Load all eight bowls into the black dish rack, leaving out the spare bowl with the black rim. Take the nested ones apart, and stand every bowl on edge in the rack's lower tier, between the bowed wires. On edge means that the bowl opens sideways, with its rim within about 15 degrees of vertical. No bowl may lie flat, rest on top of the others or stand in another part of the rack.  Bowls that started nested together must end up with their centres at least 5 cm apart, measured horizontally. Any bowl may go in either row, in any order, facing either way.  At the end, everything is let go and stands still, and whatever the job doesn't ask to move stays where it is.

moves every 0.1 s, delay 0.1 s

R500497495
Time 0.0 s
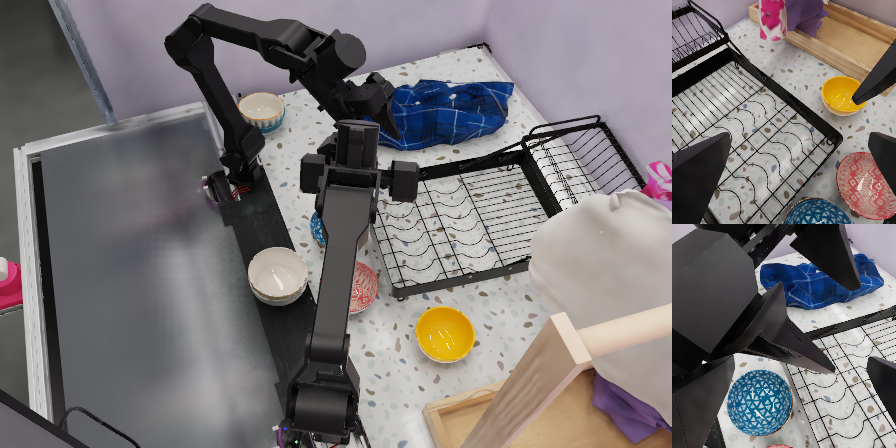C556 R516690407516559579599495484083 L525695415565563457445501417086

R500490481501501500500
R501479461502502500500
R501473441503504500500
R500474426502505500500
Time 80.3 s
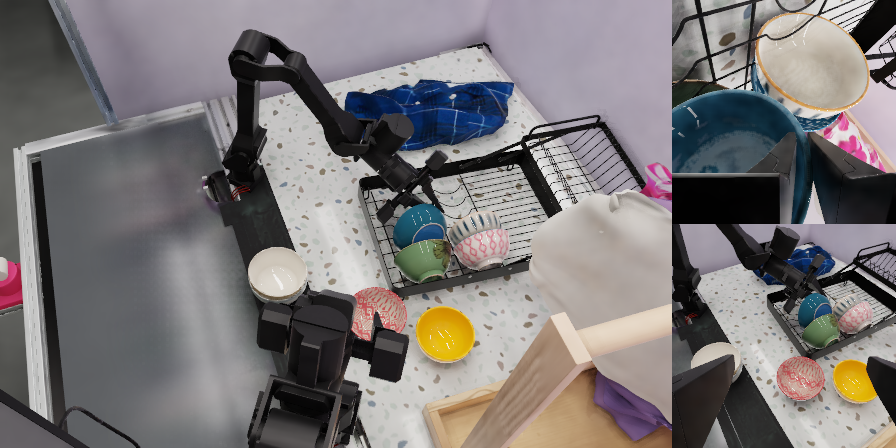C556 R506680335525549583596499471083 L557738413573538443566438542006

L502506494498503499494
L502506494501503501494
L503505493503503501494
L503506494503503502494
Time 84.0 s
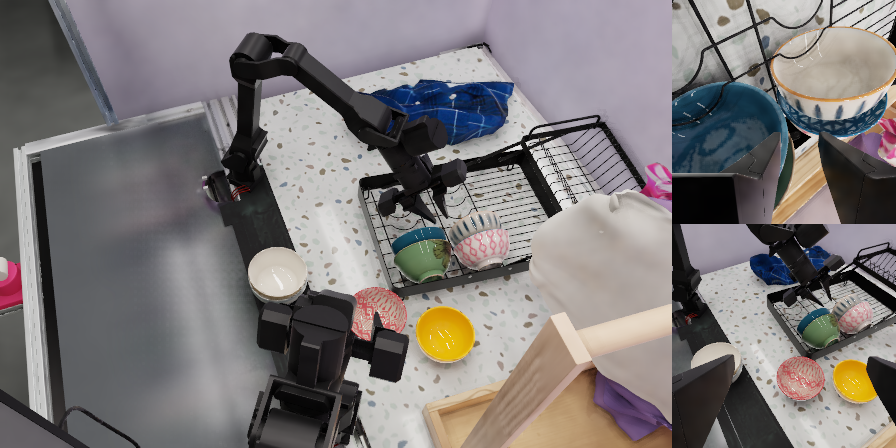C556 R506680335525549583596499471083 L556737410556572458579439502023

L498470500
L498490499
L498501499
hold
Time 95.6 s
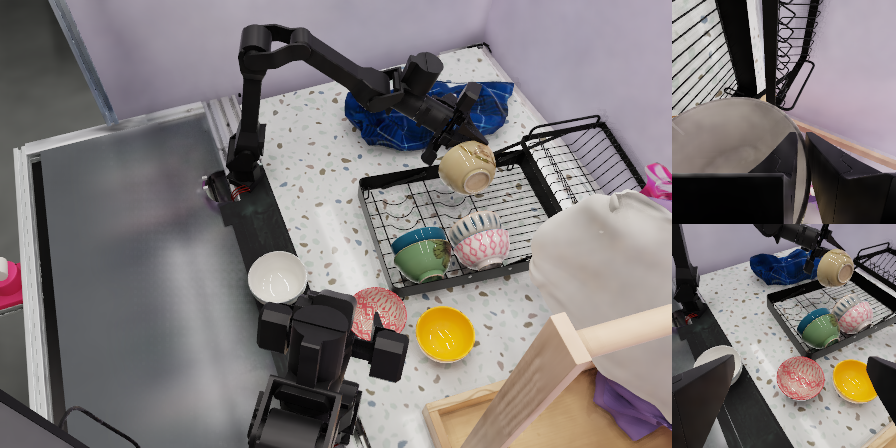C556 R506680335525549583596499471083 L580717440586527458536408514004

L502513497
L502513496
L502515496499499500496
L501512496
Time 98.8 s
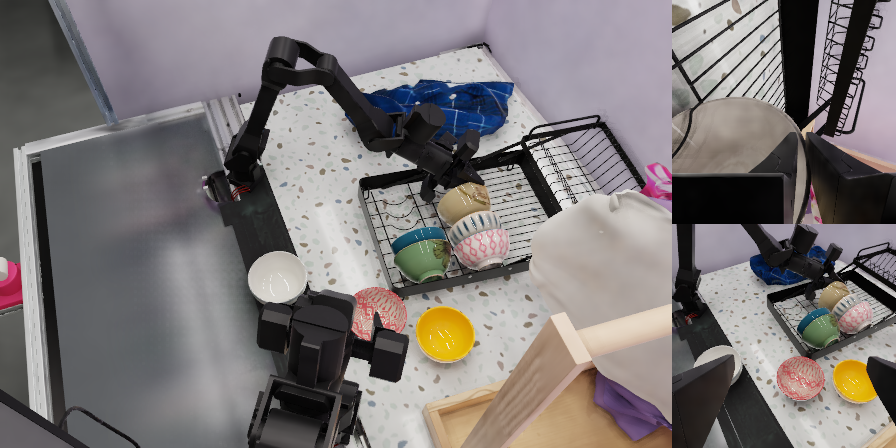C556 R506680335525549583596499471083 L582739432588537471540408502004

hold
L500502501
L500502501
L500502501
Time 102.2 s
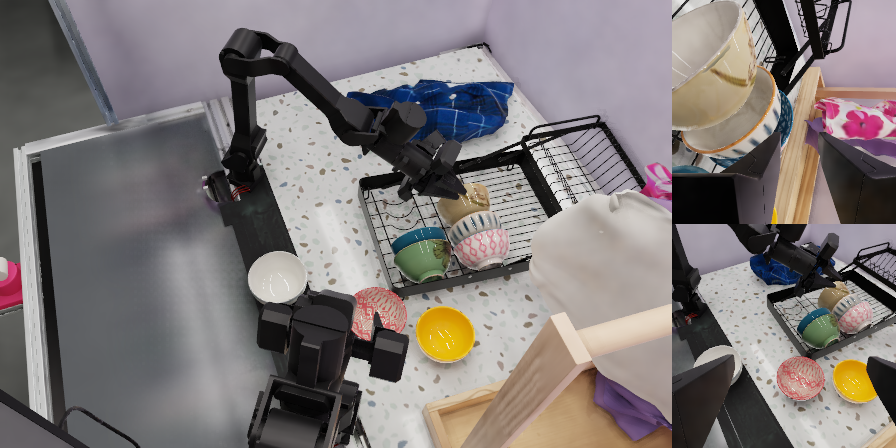C556 R506680335525549583596499471083 L563727413582541459530410469023

L434505443522527490500
L428506448523528488500
L422509454523530486500
L419510461523531483500
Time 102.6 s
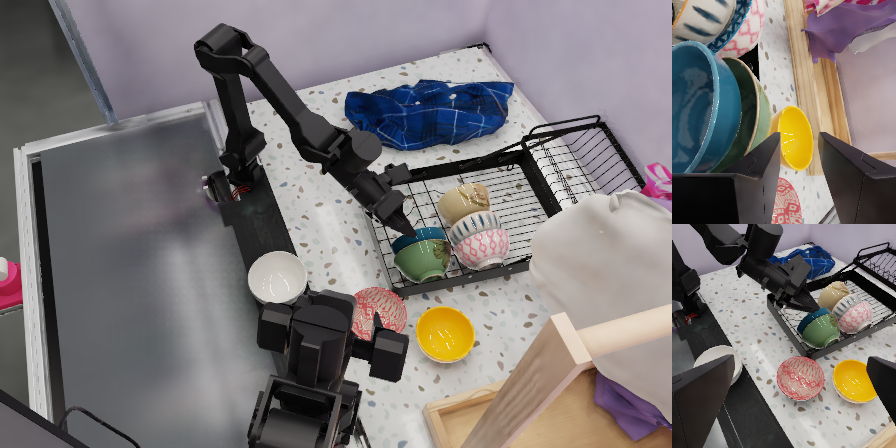C556 R506680335525549583596499471083 L535729391568544442497422437023

L418512469522531482500
L419513478520531481500
L421515485519531480500
L426516493517530479500
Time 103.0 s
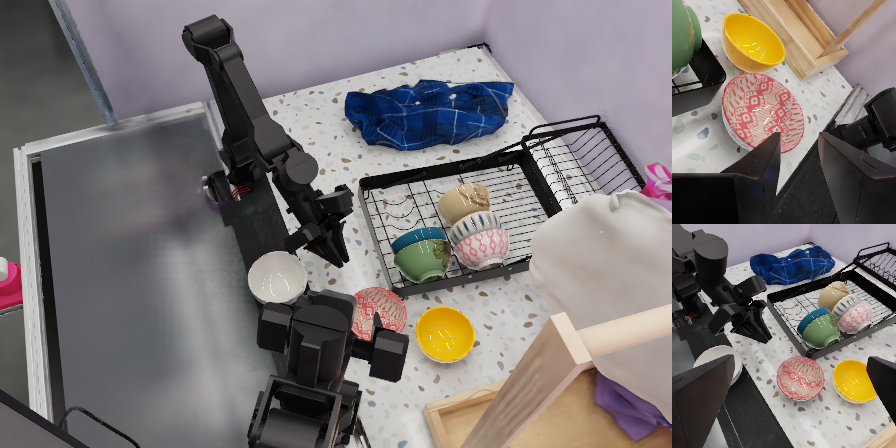C556 R506680335525549583596499471083 L501734381550548428449449431023

L432516499515529479500
L439516504513528481500
L447515507511525482500
L455514509509522483500
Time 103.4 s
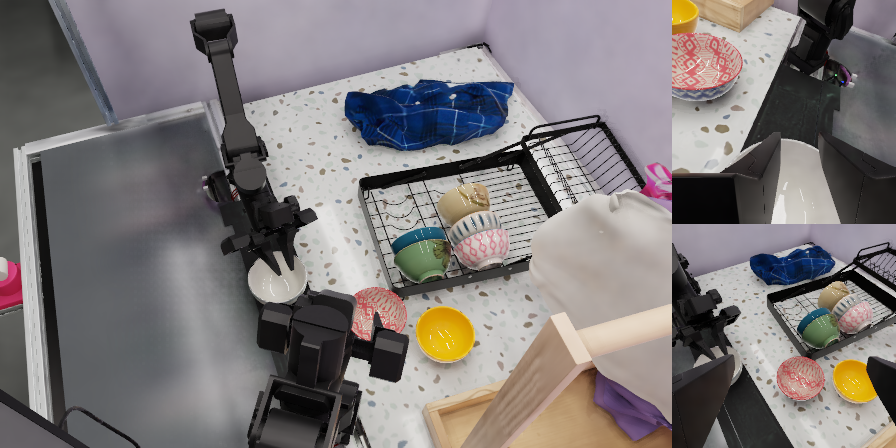C556 R506680335525549583596499471083 L475740382533550420414480453023

L463512510507519485500
L472510509505516488500
L479508506503512491500
L488505504502506494500
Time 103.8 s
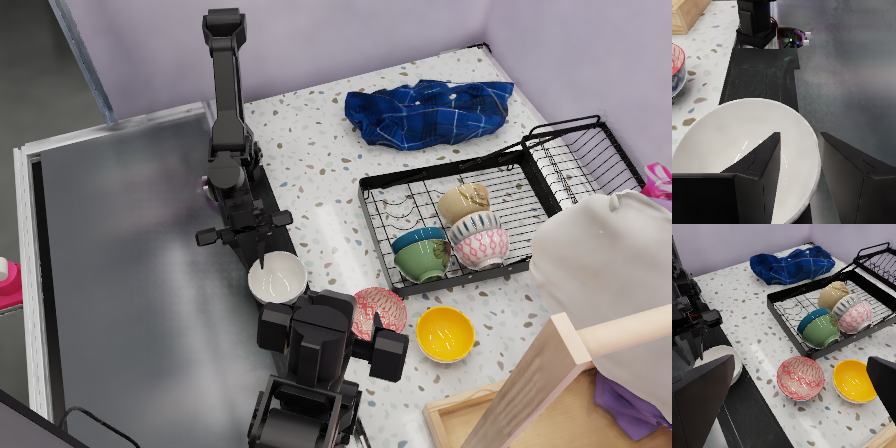C556 R506680335525549583596499471083 L462745386521552417403502476023

L496502502501502498500
hold
hold
hold
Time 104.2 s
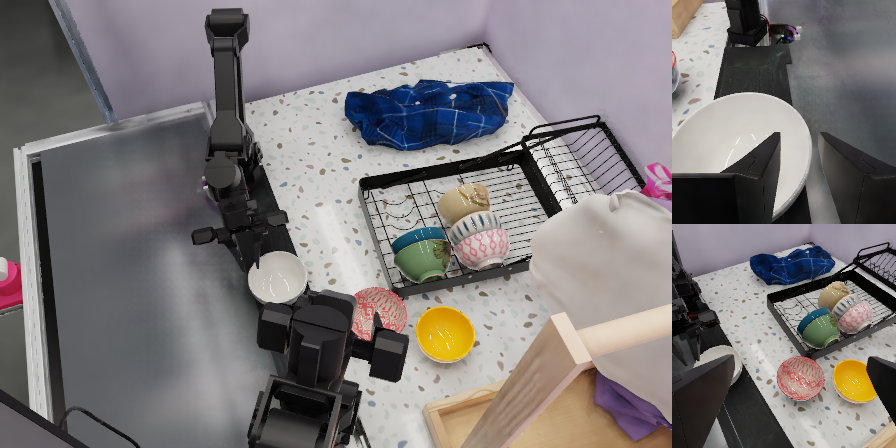C556 R506680335525549583596499471083 L460746387520552417402505479023

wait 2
L500501494
L500503488
L501505486
L500503490
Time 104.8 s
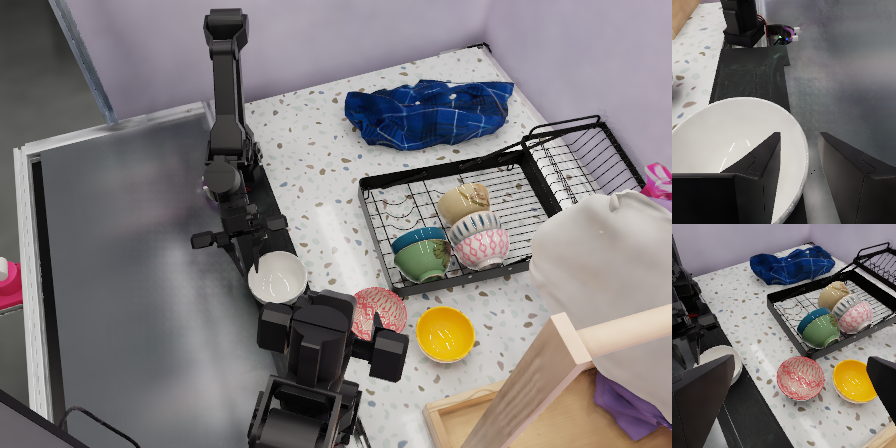C556 R506680335525549583596499471083 L460747384520552417402505480023

L500503491
L500504489
L500506488
L501508490
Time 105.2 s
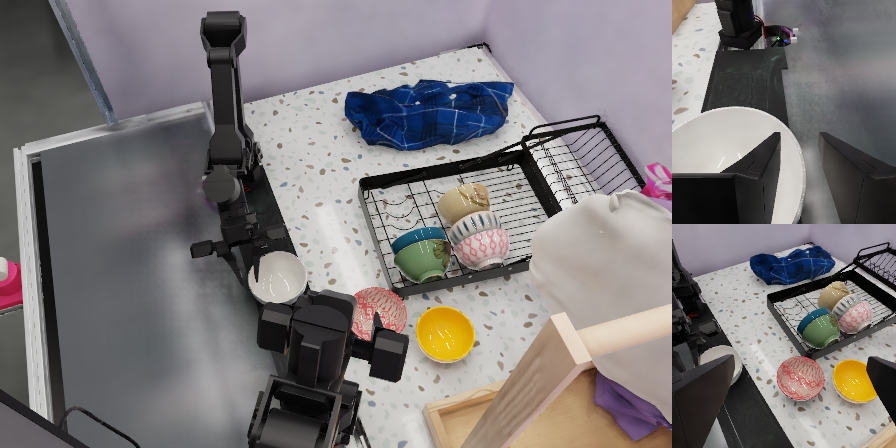C556 R506680335525549583596499471083 L460748380520552417402505479023

L501511494
L501513497
L500511499
L500509500
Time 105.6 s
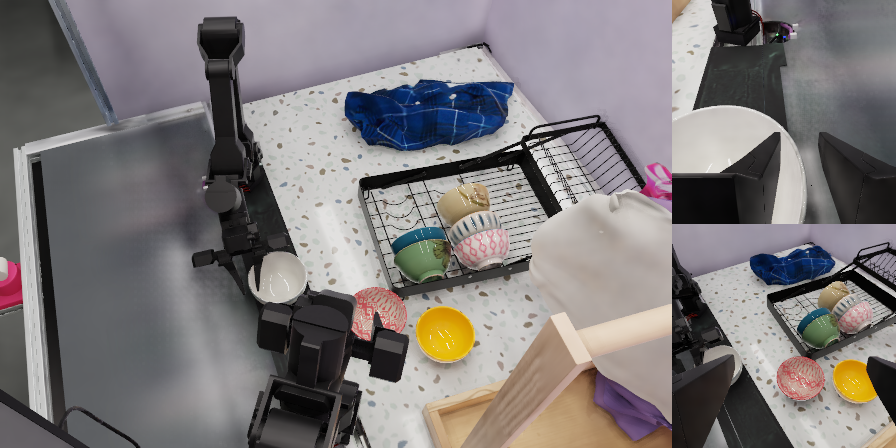C556 R506680335525549583596499471083 L460752377520552417402505479023

L500508500
L500509500
L500505500500500500476
L500502500500500500476
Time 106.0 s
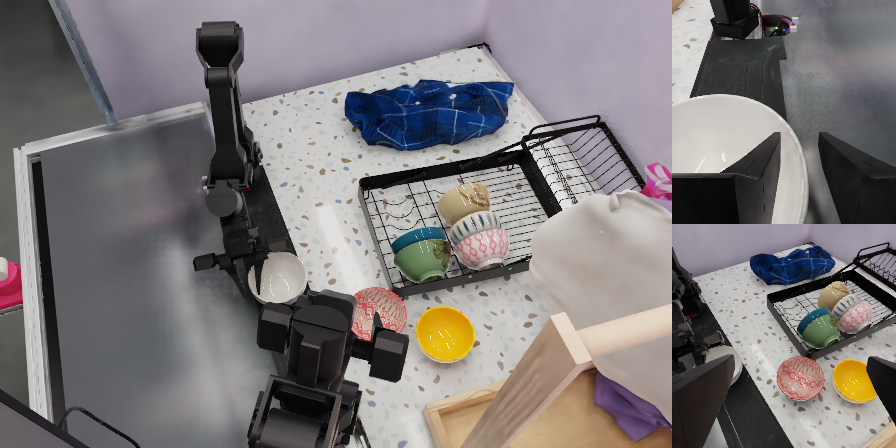C556 R506680335525549583596499471083 L460755377520552417402505479016

L500501501500500500490
L500501501500500500492
L500502501501500500492
L500502501501501500492
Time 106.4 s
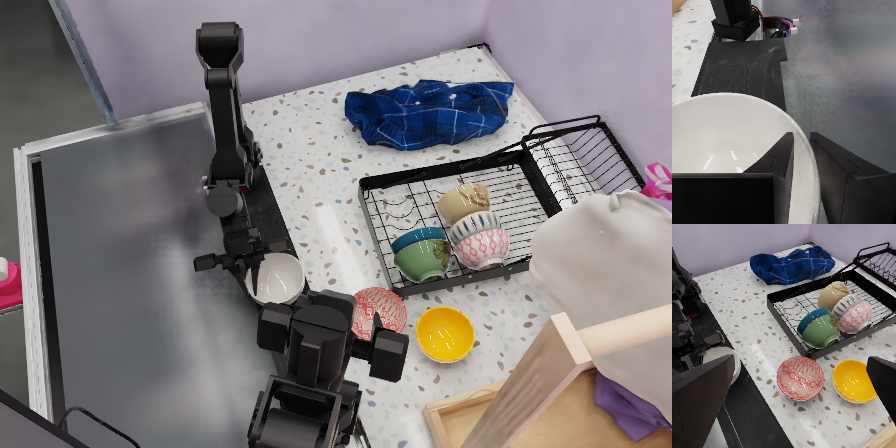C556 R506680335525549583596499471083 L461755377520552417402505479008

L500498501
L500495501
L500489501
L500485500
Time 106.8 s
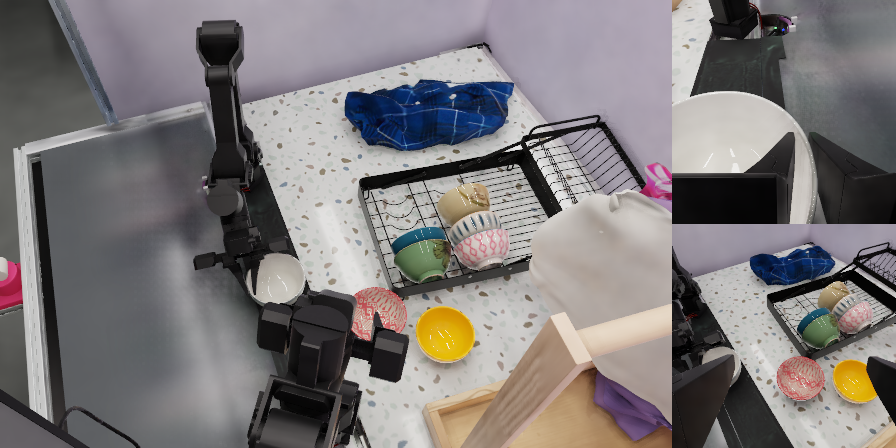C556 R506680335525549583596499471083 L460754378519553417402505480007

L500477500
L500471500
L500463501
L501457501
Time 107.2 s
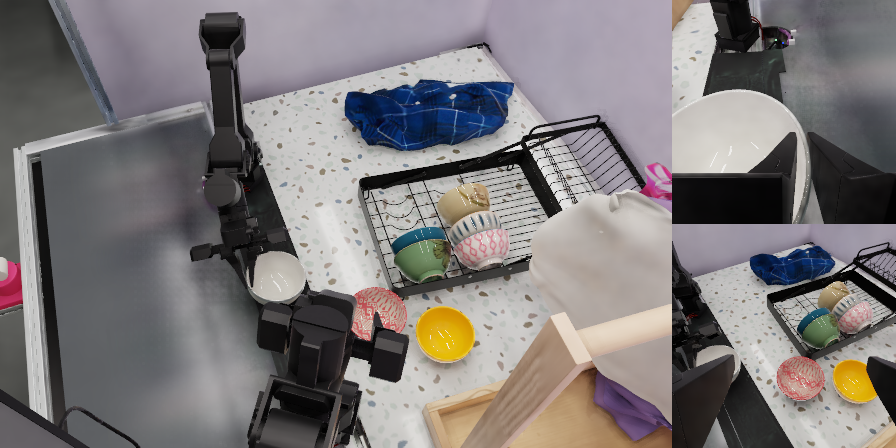C556 R506680335525549583596499471083 L460746378519553418402505481005

L501471500
L501488500
hold
hold
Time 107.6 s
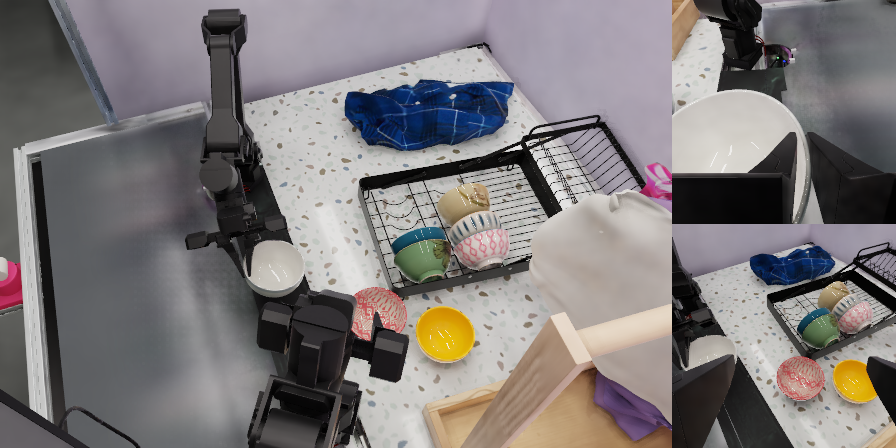C556 R506680335525549583596499471083 L460737378519553418402505480005

L500497499
L500498499
hold
L501498500499499500495
L506497499498496503495
L513496499498493507495
L520494499497489510495
L526493499496486513495
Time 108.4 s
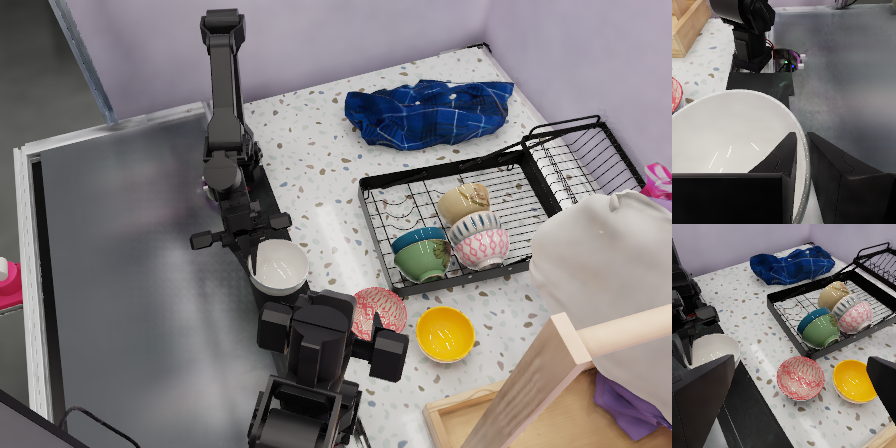C556 R506680335525549583596499471083 L464735378522552418404499473005

L532492500495483516495
L537490501494481519495
L541488503492479520495
L545487507491477522495
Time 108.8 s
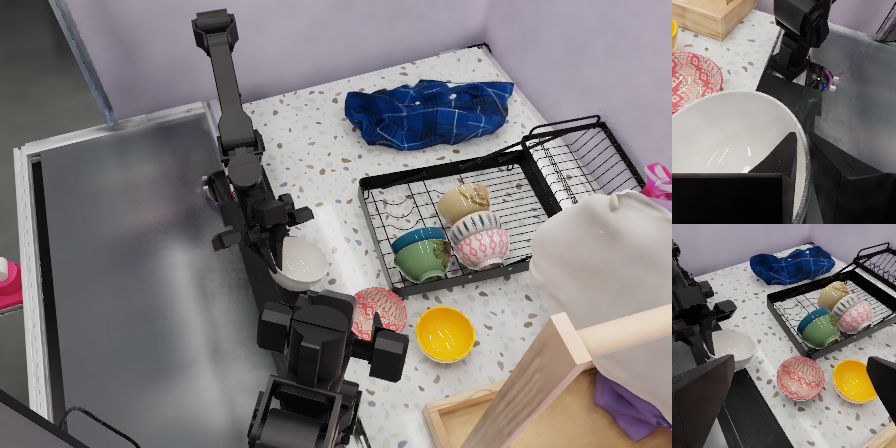C556 R506680335525549583596499471083 L477731378531552421416475451005

L549486511489474523495
L552485515487473524495
L554485519486472524495
L554484524484472524495
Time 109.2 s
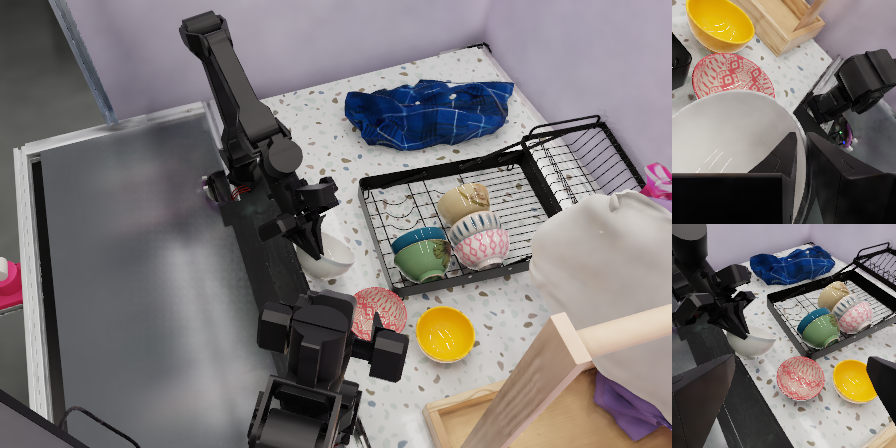C556 R506680335525549583596499471083 L497725382543552426452444432005

L554484529483471523495
L553482533481471522495
L550482537480471521495
L547484540480472520495
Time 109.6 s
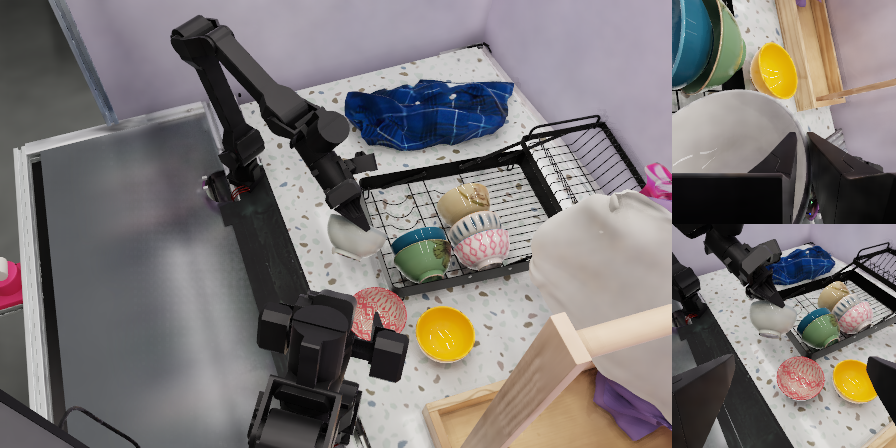C556 R506680335525549583596499471083 L519718393556552435501421439005

L543484543480473519495
L539485544480474517500
L534485544480476515500
L530487543481477514500
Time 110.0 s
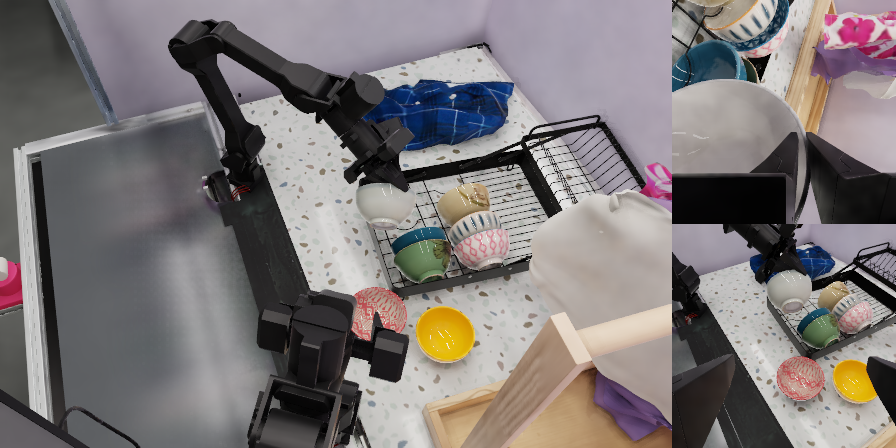C556 R506680335525549583596499471083 L536711410566551445541414470003

L525487542482479512496
L520489537484482509496
L516491532486485507496
L512493526489488506496
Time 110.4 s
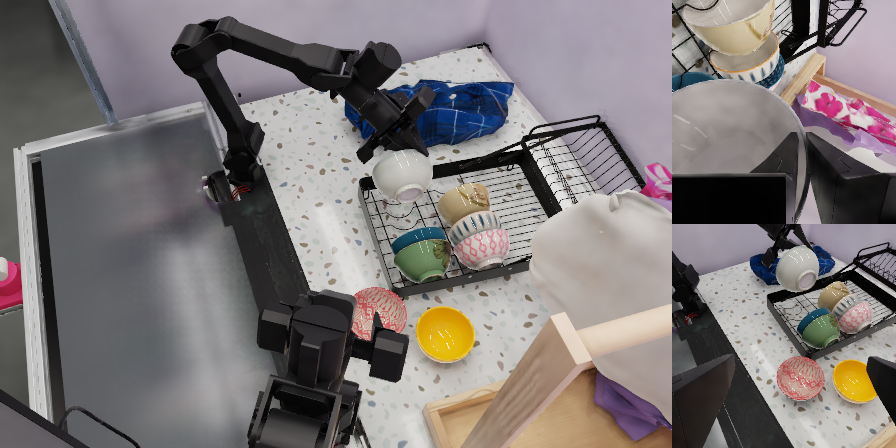C556 R506680335525549583596499471083 L547706426573549454558418504003

L508494519492491505496
L505497511495495503496
L502500504498498501496
hold
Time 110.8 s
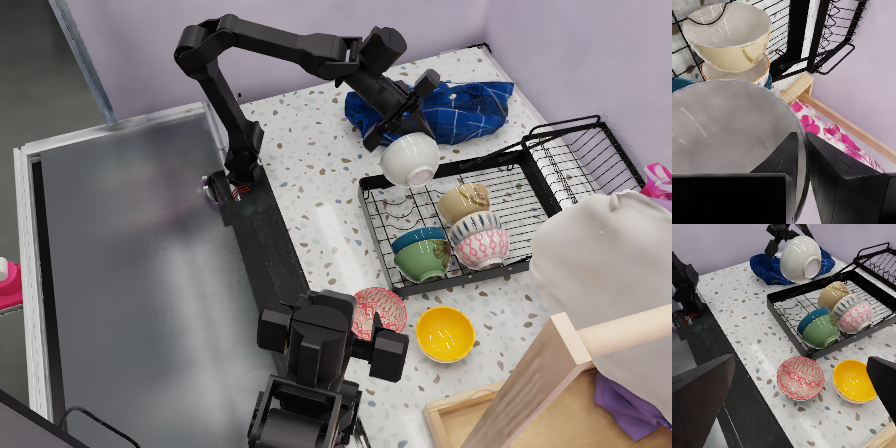C556 R506680335525549583596499471083 L550704433576549457561423519003

hold
hold
hold
L501506499499500500496
L502511499
